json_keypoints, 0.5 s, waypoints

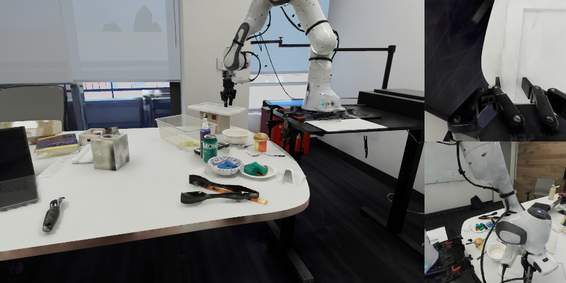R 397 -343 155, 1 0 -100, 79 61 1, 44. Camera 854 1323 476, -20 -93 -31, -98 21 0
{"arm": {"points": [396.4, -343.6, 275.3, 371.7, -362.8, 155.1, 422.6, -323.9, 155.5]}}

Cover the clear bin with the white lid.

{"arm": {"points": [394.6, -344.2, 276.5, 386.9, -349.9, 156.5, 402.8, -337.7, 156.5]}}
